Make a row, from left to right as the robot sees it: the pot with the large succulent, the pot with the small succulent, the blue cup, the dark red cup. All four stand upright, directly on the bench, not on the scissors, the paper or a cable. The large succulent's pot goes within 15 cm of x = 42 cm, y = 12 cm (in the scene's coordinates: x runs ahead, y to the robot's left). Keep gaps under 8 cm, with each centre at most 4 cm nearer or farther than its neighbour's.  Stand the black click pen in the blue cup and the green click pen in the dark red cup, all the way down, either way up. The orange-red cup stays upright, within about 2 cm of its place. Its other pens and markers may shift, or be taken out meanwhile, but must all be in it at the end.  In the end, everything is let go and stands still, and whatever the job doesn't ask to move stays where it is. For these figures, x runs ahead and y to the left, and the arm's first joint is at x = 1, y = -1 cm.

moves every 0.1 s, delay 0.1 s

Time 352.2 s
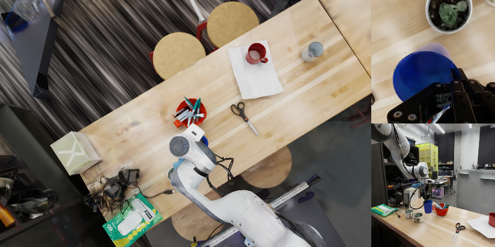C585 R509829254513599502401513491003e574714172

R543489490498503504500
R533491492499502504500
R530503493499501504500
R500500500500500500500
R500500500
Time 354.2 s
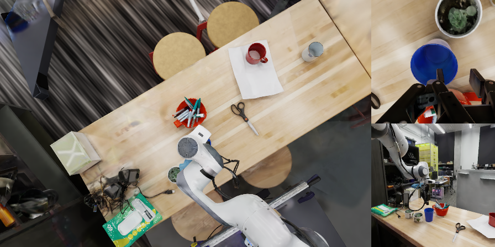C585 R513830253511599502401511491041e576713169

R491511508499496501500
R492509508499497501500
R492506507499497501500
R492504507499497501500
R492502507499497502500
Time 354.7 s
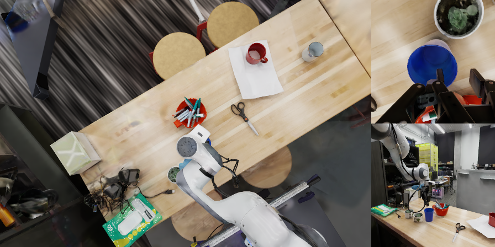C585 R513833253511599501401511490041e575713171

R492501507499497502500
R493501507499497501500
R494501506
R495501505
R497501503
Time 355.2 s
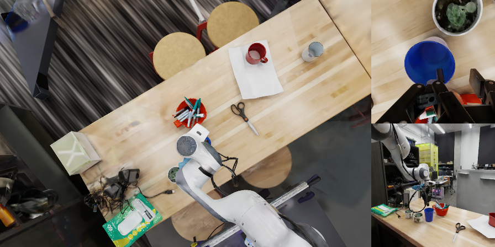C585 R511833255510599502401511488041e575714172

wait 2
R501499498
R502498498
R502499497
R502499497
R502499497
R501499497
R501498497
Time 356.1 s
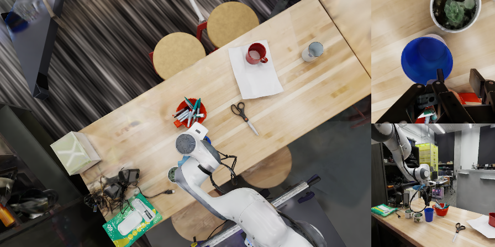C585 R511833256510599501401510487041e574714173

R501498498
R501498498
R501498499
R501498499
R501498500
hold
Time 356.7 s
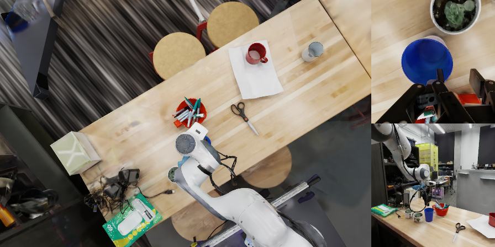C585 R511833255510599501401510487041e574714173

hold
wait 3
R501511499
R501518499
R501519499
R499522502
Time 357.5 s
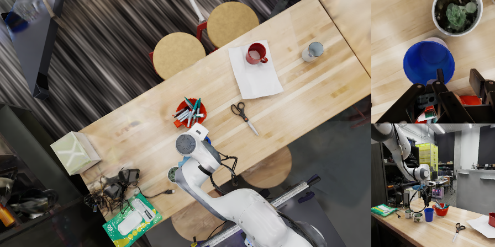C585 R512834254511599500401511487041e574714173

R497523505
R496523506502500502500
R496521506503500502500
R496519506503500502500
R496517506503500501500
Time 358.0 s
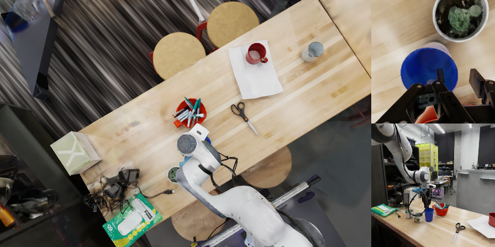C585 R512840253511599499401511487041e573715175

R496516507503500501500
R496517507503500501500
R496516507503500501500
R497514507503500501500
R496511507503500501500
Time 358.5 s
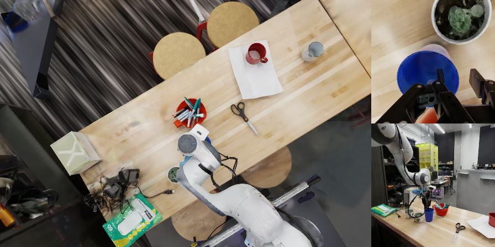C585 R512843253510599498401510487041e573716177

R496508507504500501500
R496507507504500501500
R497507507504500500500
R498507505
R498505504
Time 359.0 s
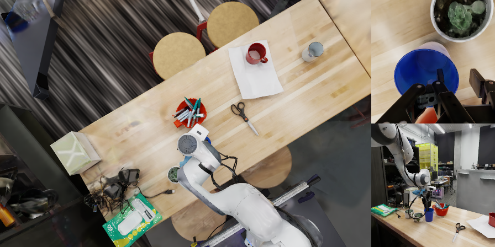C585 R512844254510600500401510487041e572716177

R498503502
hold
hold
hold
hold
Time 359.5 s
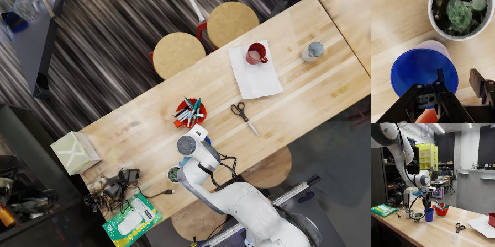C585 R511845255510599501401510488041e572717178

hold
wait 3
R500499501500500500460
R501499500499500500460
R501499500499500500462
R501500499499500500473
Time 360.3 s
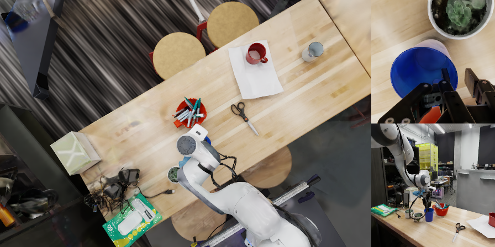C585 R511845255510599502401510488024e572717178

R501500499499499500482
R501500499499499500492
hold
hold
hold
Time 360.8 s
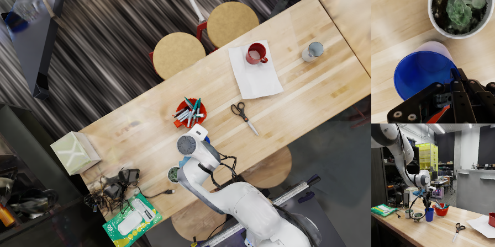C585 R511845255510599502401510488004e572717178

hold
hold
hold
hold
R506488501
R511476503
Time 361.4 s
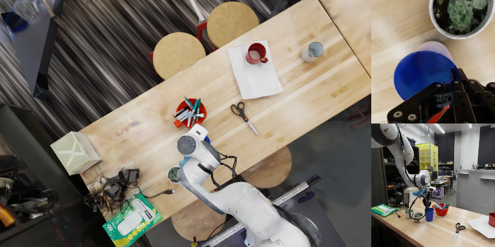C585 R512845255510599501401510487004e572717178

R523469498
R533466493
R538468487
R531478486
R527494485
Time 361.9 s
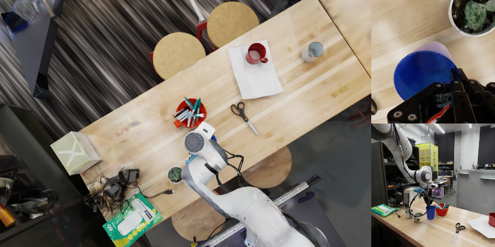C585 R521836255510599500401510487004e576714172

R522507485
R519515487
R513512492
R507512497503501502497
R503510500503501502497
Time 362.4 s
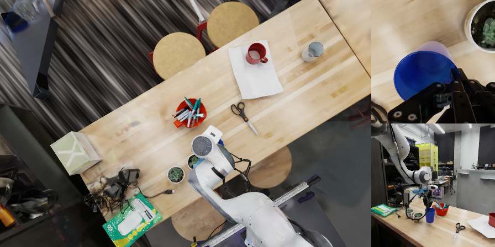C585 R527839251512599498402512487004e578712169

R501510501503500502497
R500511503503500502497
R499512504503500502497
R499513504503500502497
R499512505503501502497
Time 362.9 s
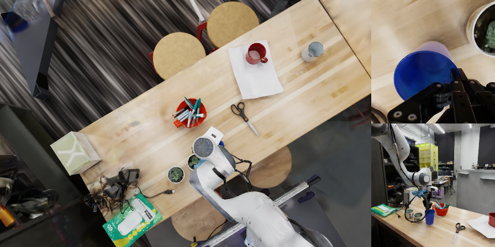C585 R527841250511599498402511487004e578712169

R499511505503501502497
R499510505503501501497
R499507505503500501531
R499506505504500501531
R499504505504500501529
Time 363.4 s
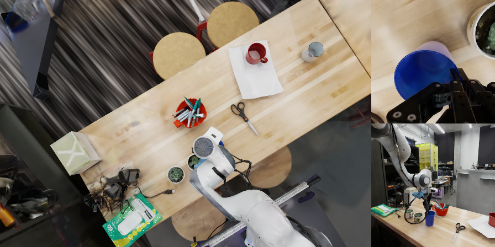C585 R527844250511599498401511487016e578713171

R500504505504500501519
R500504504503500501510
R500504504503500501500
R501503503503501501500
R501502503
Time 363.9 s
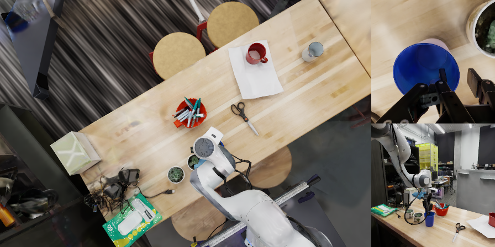C585 R527844251510600500401510486035e578713171

hold
hold
hold
hold
hold
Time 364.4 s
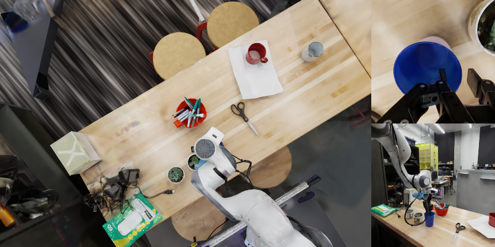C585 R527845252509600501401510488035e578713170

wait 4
R499484499
R499468499
R501446504
R505429506
R510438516500500499506
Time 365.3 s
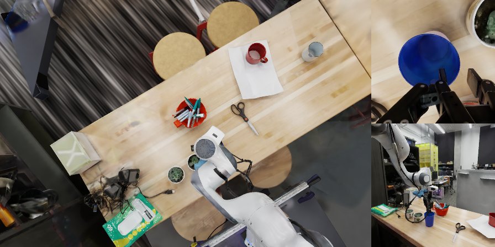C585 R527838254510599503401510489035e579712168

R515456525500499500506
R520475533500499500505
R518490526
R518498530498499499500
R517502535499498499500
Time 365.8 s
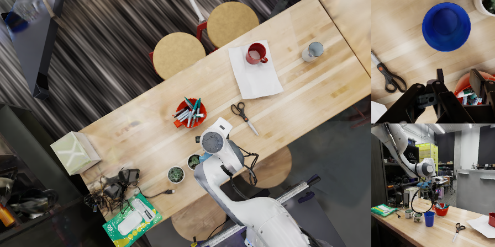C585 R532823263509599508401510492041e582710164

R518504542500498499500
R514504537
R514505540501498500500
R513505543502498500500
R515505548503498500500
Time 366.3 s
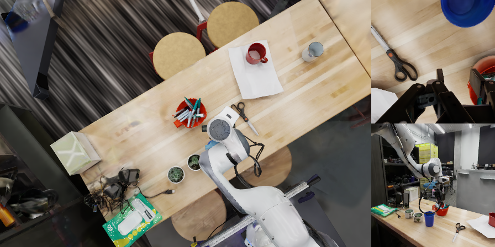C585 R540823277510599511401511494041e582712171

R513505540
R513505542502497500500
R514505544502497500500
R516505549502498500500
R513505541
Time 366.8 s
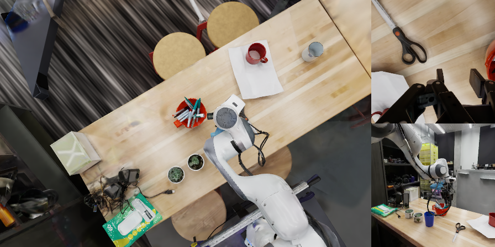C585 R545824289510598515401511495041e581715177

R514506543502498500500
R514506545503498500500
R516506549503498499500
R514505542502497499500
R514506544502497499500
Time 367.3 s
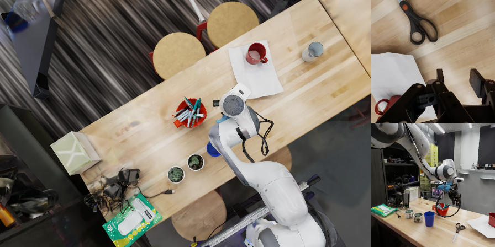C585 R551825303511598519401511498041e581718185

R515506546503497500500
R517506550503498500500
R514506542502498499500
R515506543502498499500
R514507546503497499500
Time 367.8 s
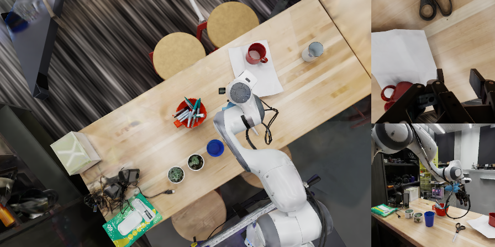C585 R558825317511597522401511499041e581723193

R516506550503497499500
R514506543503497499500
R515507545503498499500
R515507546503498500500
R517507550503498500500
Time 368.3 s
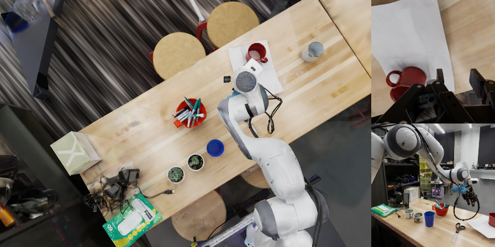C585 R564826330511596527401512501041e581730201

R514506543502497500500
R514507544502497500500
R513507546502498500500
R514507549503498500500
R511508541
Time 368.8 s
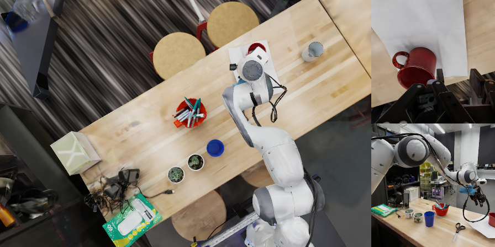C585 R571827347512594533401512503041e583739210

R511511540501498500500
R510512538501498500500
R509512535501498500500
R508512531
R505511525500498500500
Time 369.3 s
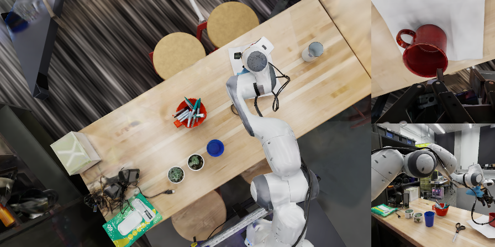C585 R577829360513592538401512505041e584750217

R502513518
R499514512500498500500
R498515508
R498514506501498501500
R498513506
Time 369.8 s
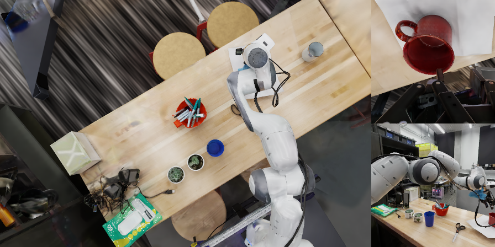C585 R578832364514591539401512506041e584756221

R498513506502498501500
R498513505
R498511503
R498509502
R498506501
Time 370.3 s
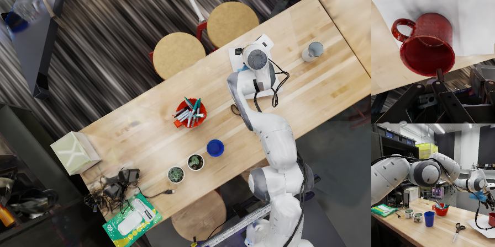C585 R578835365513590541401512505041e584758222

R498505501
R498505501
R498505501
R498504501
R497503501
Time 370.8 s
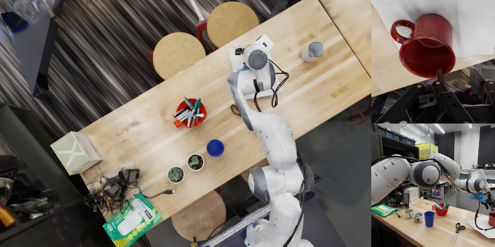C585 R579836365512590541401511506041e584758222

R497501501
R497500501
R499499501
hold
hold
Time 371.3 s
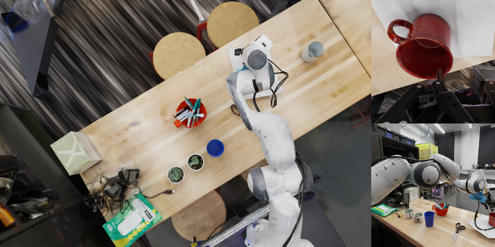C585 R578836365512590541401511504041e584759222

hold
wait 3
R502509502
R503517504
R503517504
R503518506
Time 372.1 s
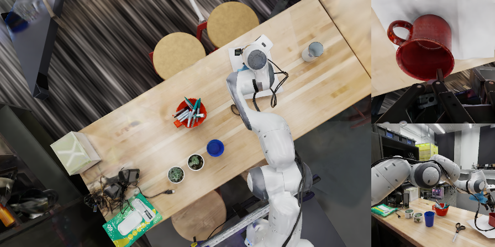C585 R578839366512590541401512504041e584760222

R503516506
R503514507
R502510506
R502509506
R502508505
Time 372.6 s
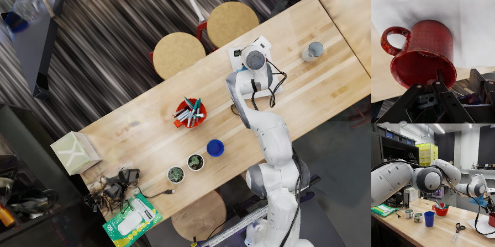C585 R579845367513591540401512504041e584765224

R503508505
R503508505
R503507505
R502505504
R502502503
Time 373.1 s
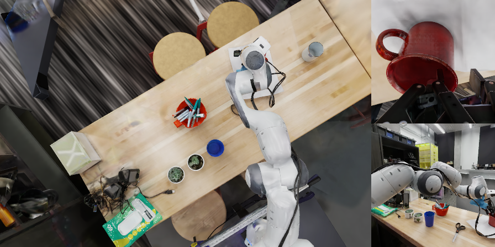C585 R579848368513591540401512504041e584768225

R502500503
R502499502
R502499502
R502500502
R502500501
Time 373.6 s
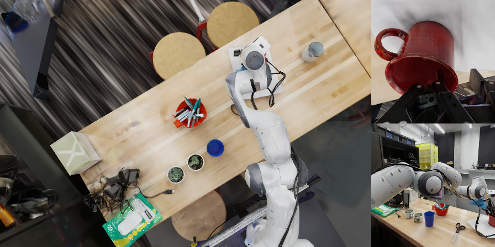C585 R579848368513590541401512504041e584769225

hold
hold
hold
hold
hold
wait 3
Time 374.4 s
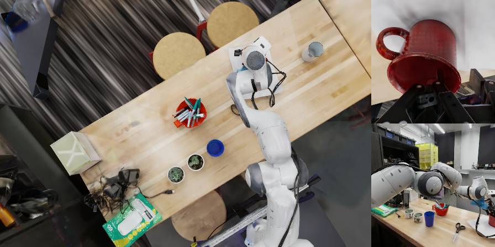C585 R579848368512590541401512504041e584769225

hold
hold
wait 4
R500500500500500500460
R500500500501500500460
R500500500501500500462
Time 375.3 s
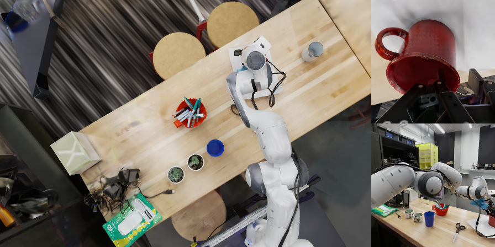C585 R579848369512590541401511504029e584769225

R500500499500501499472
R501500498500501499482
R500500498500501499491
R500500498500501499492
R500500498500501499492
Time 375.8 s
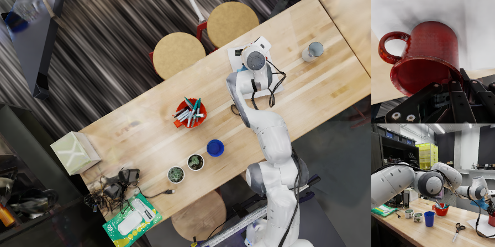C585 R579848369512590542401511504009e584769225

hold
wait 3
R500485496
R501470494
R501449491
R501430488499502500492
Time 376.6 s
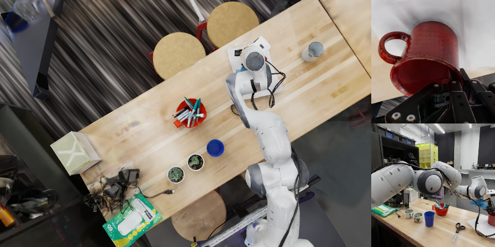C585 R578846368512590542401511505009e583766224

R499437474499504499492
R496451461498507499492
R494469450497508499492
R493484444497509499492
R493491443498509499492
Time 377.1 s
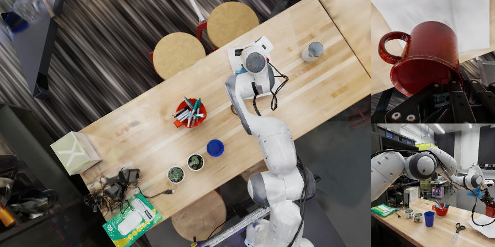C585 R576829360515590542401511511009e582750217

R493494444500509500492
R496493458500507500492
R495492458501506500492
R495491459501507500492
R492491455502508499492
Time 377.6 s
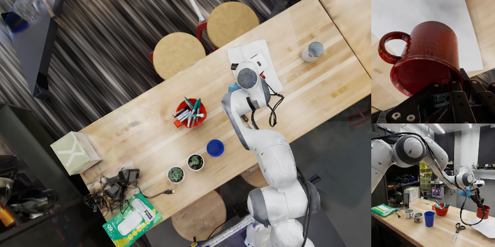C585 R572830341520591537403512523009e578735205

R493490465502506500492
R491490465502505500492
R491489464502506500492
R491489460502507500492
R491489469502505500492
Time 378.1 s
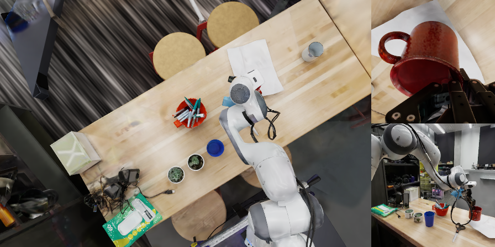C585 R569831325524591535406512532009e576727196

R490488468502505500492
R490488467502506500492
R490489463502507499492
R491488472502506499492
R491487470502506499492
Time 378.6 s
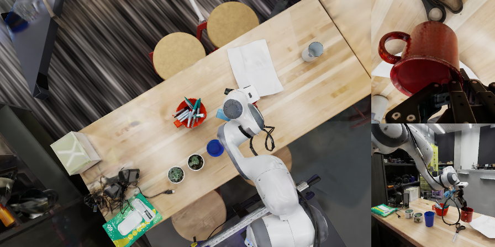C585 R565832310526591533409512540009e576721188

R492487468502507499492
R491487462501508499492
R494486471501506499492
R493485470501507498492
R494484468501507498492
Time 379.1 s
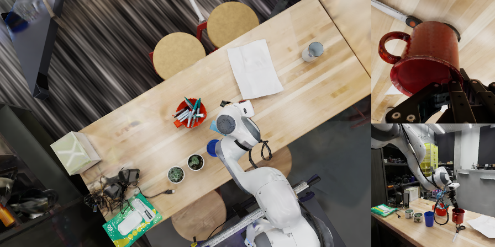C585 R561833297528591531413511547009e578716180

R492485463501509498492
R493484473501506498492
R493489473501506498492
R493494472501507498492
R493498472501507498492
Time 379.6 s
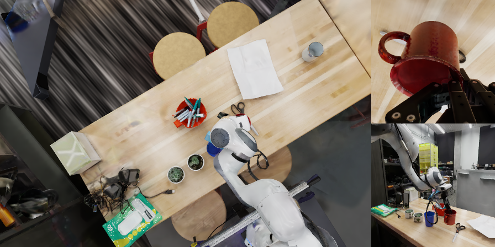C585 R558834283530591528417511555009e580713173

R493506480501506498492
R494509490501504497492
R496511499502502497492
R496505506502501498492
R495505512
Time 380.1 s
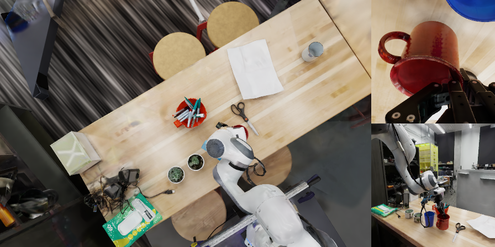C585 R558841272534591525422513561009e580713172

R493505517
R493506519503499499492
R493505519503499499492
R493502520
R494501520
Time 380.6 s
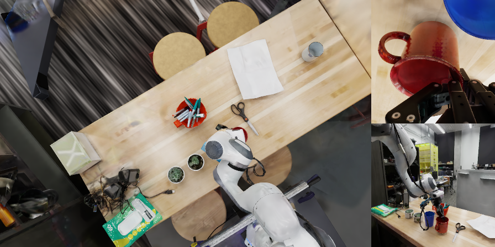C585 R557846271534591524422513561009e578713173

R494501520
R494501520
R494500520
R495500521
R495497521502499500526
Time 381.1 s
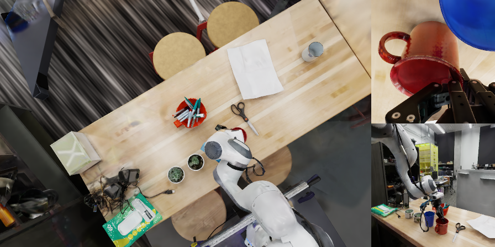C585 R557849270534591525422513561009e577714175

R495495521503499500526
R495495521502499500525
R495495521502499500515
R496495521502499499506
R496495521
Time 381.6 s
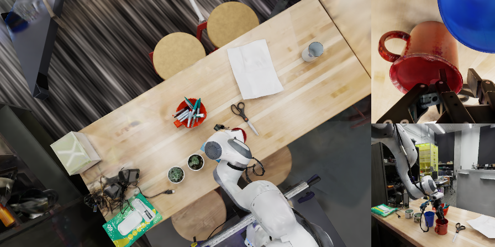C585 R557848271534591525422512561035e577714175

R496496519
R497498515
R498500509
R499500504
hold
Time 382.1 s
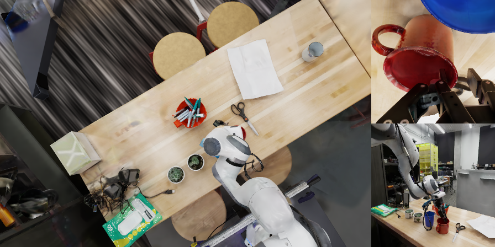C585 R556848276534590527422511562035e576715177

R500499498
R501498497
R501498497
R501498497
R501498497
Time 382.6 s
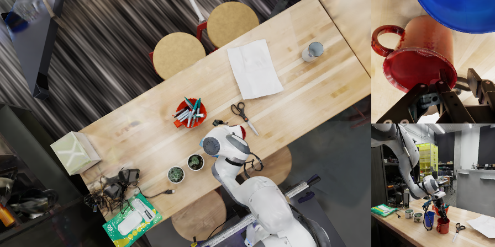C585 R556848276534590527421512561035e575716178

R501498498
R502498498
R502498498
R502498498
R501498498
R500498498
R500499498
R500500498
R500500498
